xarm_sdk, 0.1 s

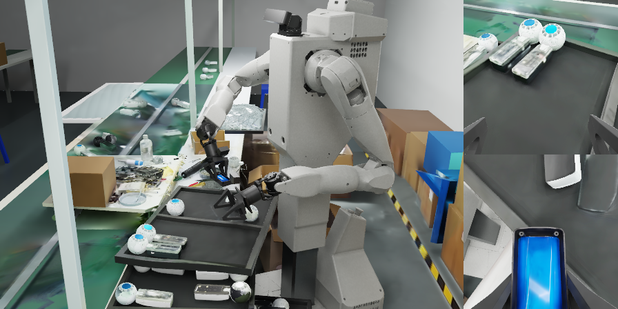R 336 -104 134, -13 59 -80, 98 22 0, 44. L 455 241 163, 93 -2 -36, -3 -100 -1, 89. Camera 936 1632 907, -33 -88 -34, -94 35 0
right.set_servo_cartesian([335.7, -104.4, 134.2, 179.7, -36.9, 102.7])
right.set_gripper_position(418)
left.set_servo_cartesian([454.7, 241.2, 162.8, -177.8, -68.9, -3.6])
left.set_gripper_position(844)

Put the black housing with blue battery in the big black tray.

right.set_servo_cartesian([346.2, -79.0, 140.8, 179.9, -38.1, 90.5])
right.set_gripper_position(252)
